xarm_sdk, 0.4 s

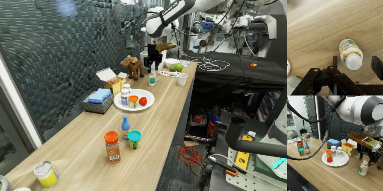R 654 -229 100, 0 1 -100, 30 96 1, 56. Camera 246 588 470, 43 -74 -52, -86 -50 0
arm.set_servo_cartesian([654.2, -228.8, 99.5, 179.5, -0.4, 162.8])
arm.set_gripper_position(582)

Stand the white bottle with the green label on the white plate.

arm.set_servo_cartesian([656.2, -230.9, 96.6, 180.0, 0.0, 162.8])
arm.set_gripper_position(171)
